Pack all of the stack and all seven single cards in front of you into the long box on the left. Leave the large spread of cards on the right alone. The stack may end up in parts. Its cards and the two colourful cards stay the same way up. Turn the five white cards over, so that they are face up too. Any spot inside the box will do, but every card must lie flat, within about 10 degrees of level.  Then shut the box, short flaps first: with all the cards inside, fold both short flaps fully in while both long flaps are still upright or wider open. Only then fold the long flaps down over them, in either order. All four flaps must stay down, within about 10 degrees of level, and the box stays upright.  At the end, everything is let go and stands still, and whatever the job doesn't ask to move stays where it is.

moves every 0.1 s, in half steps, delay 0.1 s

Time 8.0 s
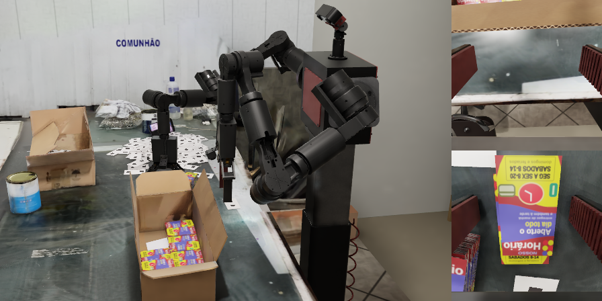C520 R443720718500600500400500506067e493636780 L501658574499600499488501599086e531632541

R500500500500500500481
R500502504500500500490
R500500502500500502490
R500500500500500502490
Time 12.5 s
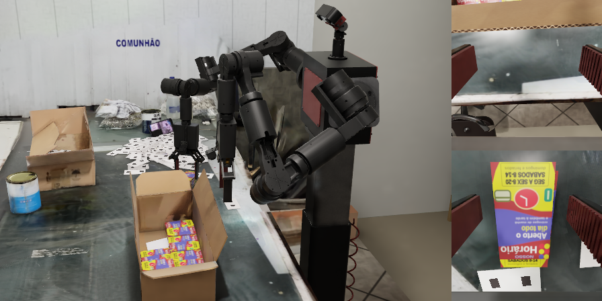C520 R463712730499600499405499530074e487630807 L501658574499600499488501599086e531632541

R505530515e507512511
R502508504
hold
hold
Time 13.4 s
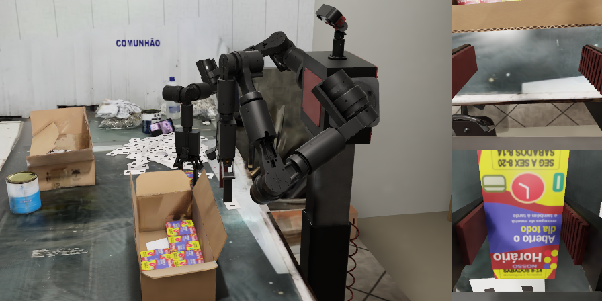C520 R464718733500600499405500530050e489633809 L501658574499600499488501599086e531632541

R500500500500500500489
R500500500500500500489
R500488500
R500476500
R500470500
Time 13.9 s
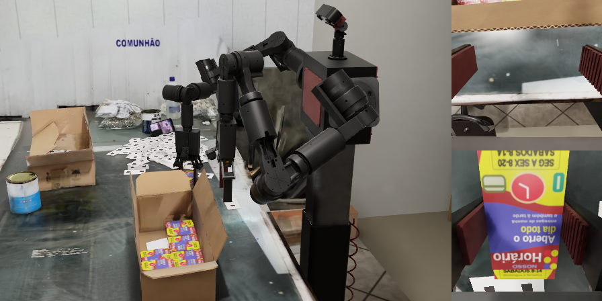C520 R464717733500600500404500529050e488632809 L501658574499600499488501599086e531632541

R500472500
R498484500
R500494498
hold
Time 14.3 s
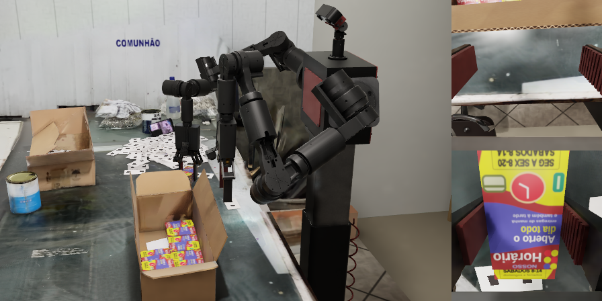C520 R464713733499600500404500529050e488631809 L501658574499600499488501599086e531632541

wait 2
R501500486500504500490e499502486
R503500448498516500490e503506454
R512500403496526500490e507510412
R528500368496532498490e514510381
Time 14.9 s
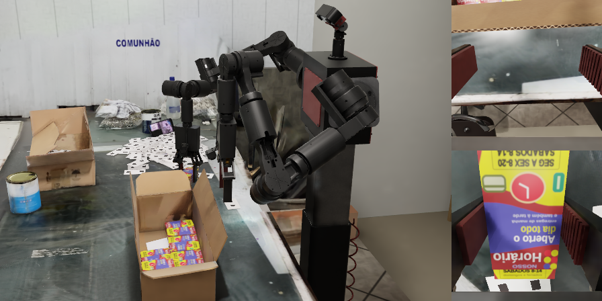C520 R465712726499600499407500538050e488631802 L501658574499600499488501599086e531632541

R543500354498534498490e526504362
R559496353500532498490e537496359
R572494369502528498490e543492372
R565496400504522500490e541488398
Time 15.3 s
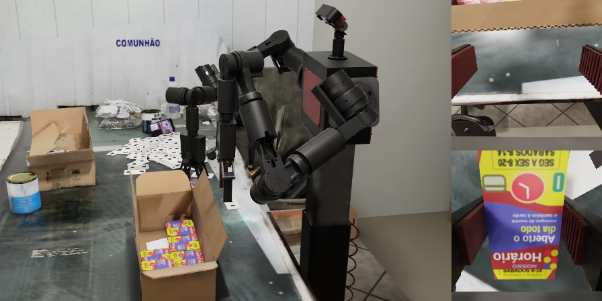C520 R475712695500600499423501563050e494631776 L501658574499600499488501599086e531632541

R544496440502512500490e526492440
R521496474e512496477
R503500494
hold
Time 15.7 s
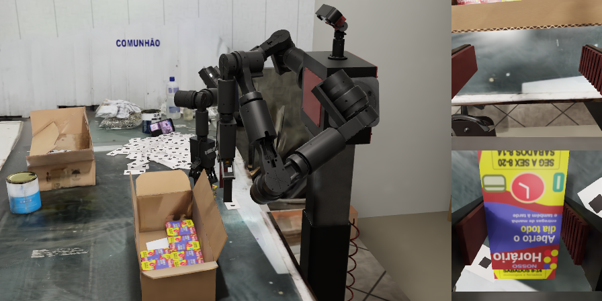C520 R481712687500600499426501567050e498630765 L501658574499600499488501599086e531632541

hold
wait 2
R500512500e502506502
R500536500e508516503
R500542500e508516503
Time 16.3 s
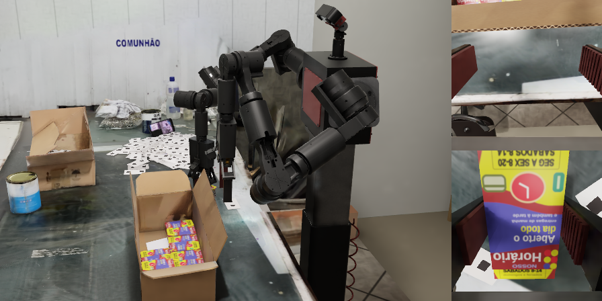C520 R480713686500600499426500568050e498630765 L501658574499600499488501599086e531632541

R502524502e504510502
R502506502
hold
hold
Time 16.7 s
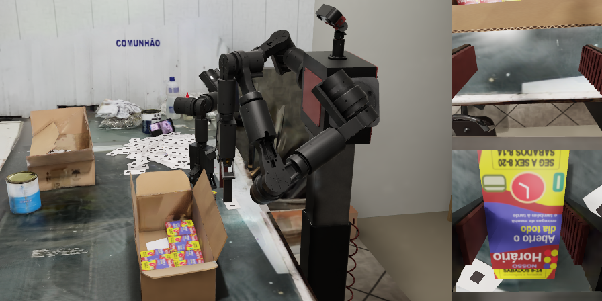C520 R480718687500600500427500568050e499632765 L501658574499600499488501599086e531632541

hold
R500502500500500500519
R500502500500500500519
R500502500500500500516
hold
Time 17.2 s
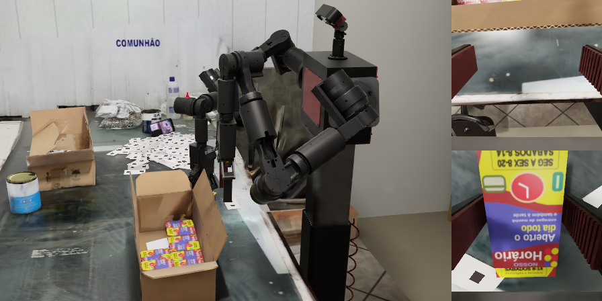C520 R480718687500600500427500568065e499632765 L501658574499600499488501599086e531632541

hold
hold
R500468498e494488499
R500410498e482464496
R502396498e483460494
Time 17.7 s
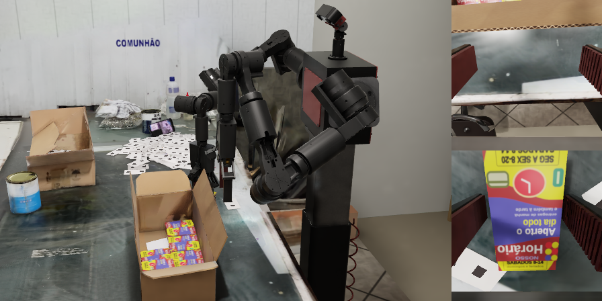C520 R481713687501600500426500568067e499631765 L501658574499600499488501599086e531632541

R496444500e490478499
R498486500
R500500502
hold
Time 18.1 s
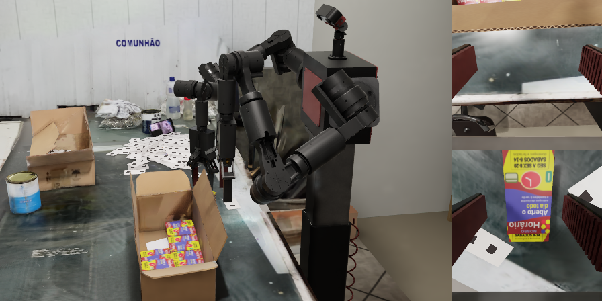C520 R481702686500600499426501567067e497626764 L501658574499600499488501599086e531632541

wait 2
R473502507500506502500e495498506
R404504532498520502500e484494520
R321506578498538502500e472488541
R265510637498556504500e462482558
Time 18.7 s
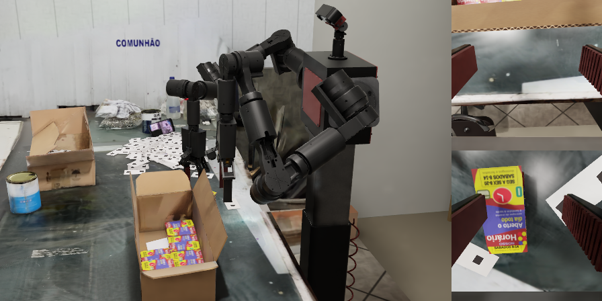C520 R467703691499600498433501574067e494625767 L501658574499600499488501599086e531632541

R251514696500564502500e456476574
R275518738500562500500e456470580
R323522757500558498500e461468584
R379522741500548496500e468470577
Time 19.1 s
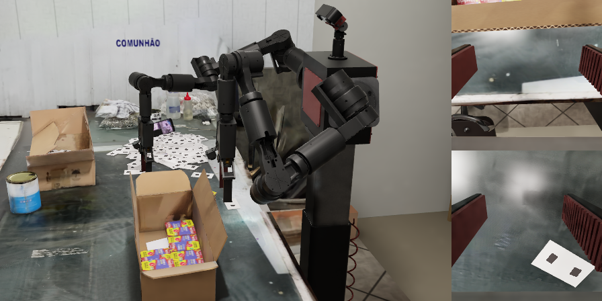C520 R419706733497600499469500595067e486620781 L501658574499600499488501599086e531632541

R426518695500538496500e478472560
R466510617500524496500e488482535
R489504547500508498500e495492512
R499500506
